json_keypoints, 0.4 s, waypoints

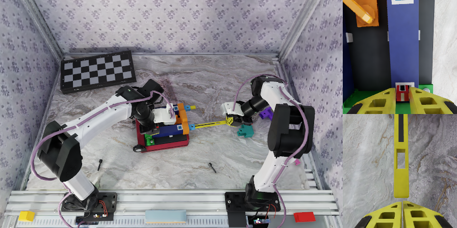R 299 -240 82, -9 56 -82, 99 16 0, 0. L 250 61 129, 7 -26 -96, -99 -16 -2, 11. Camera -170 -2 953, 50 0 -86, 0 -100 0
{"right": {"points": [310.1, -306.7, 180.6, 289.0, -241.2, 81.7, 308.7, -238.0, 81.7]}, "left": {"points": [241.9, 91.9, 244.8, 234.5, 58.4, 128.8, 265.1, 63.3, 129.5]}}

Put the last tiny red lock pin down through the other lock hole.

{"right": {"points": [309.5, -306.7, 180.8, 289.0, -242.1, 81.3, 308.8, -238.8, 81.4]}, "left": {"points": [240.2, 93.5, 247.5, 236.3, 61.9, 131.4, 256.1, 65.2, 131.5]}}
